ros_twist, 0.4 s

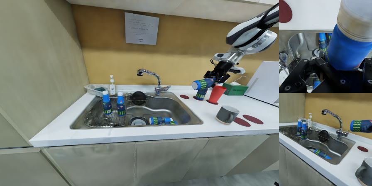R 603 -190 209, -1 42 -91, -100 2 2, 67. Camera 122 382 379, 89 -13 -43, -12 -99 5

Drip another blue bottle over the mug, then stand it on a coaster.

twist: {linear: {x: 0.102, y: -0.010, z: -0.014}, angular: {x: -0.68, y: -0.02, z: 0.08}}
gripper: {position: 0.027}
